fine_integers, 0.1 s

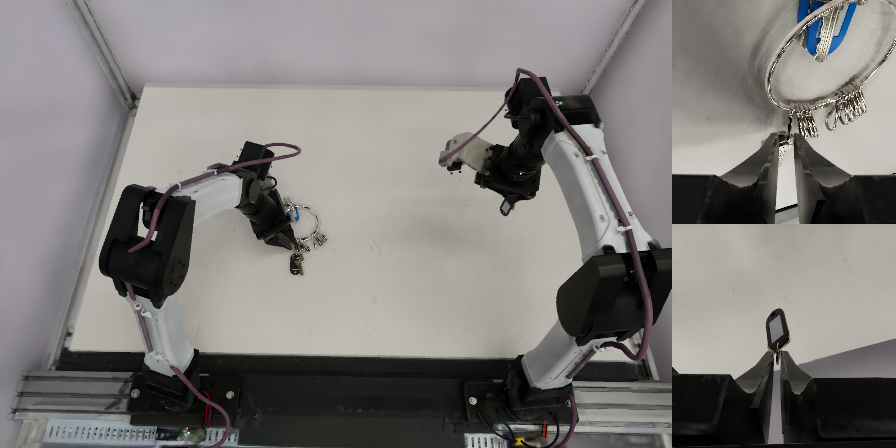R 324 -279 208, 16 11 -98, 97 -22 14, 2. L 320 134 24, 12 -35 -93, 36 -85 37, 11. Camera -171 21 956, 50 1 -87, 2 -100 0
32384,-27879,20812,24222,19489,3073,155,31982,13447,2408,27078,5457,692,1118

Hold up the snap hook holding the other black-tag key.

32396,-27878,20837,24223,19490,3068,0,32068,13180,1994,27098,5126,802,1060
